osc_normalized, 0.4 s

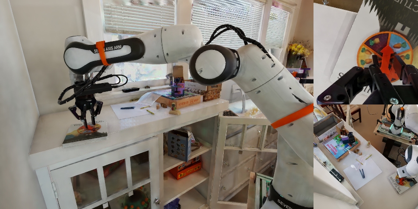R 725 206 432, -1 0 -100, 19 98 0, 30. Camera 129 540 697, 55 -78 -29, -82 -57 -2

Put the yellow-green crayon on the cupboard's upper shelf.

[-0.158, -0.532, 0.051, -0.034, -0.163, -0.080, 0.51]
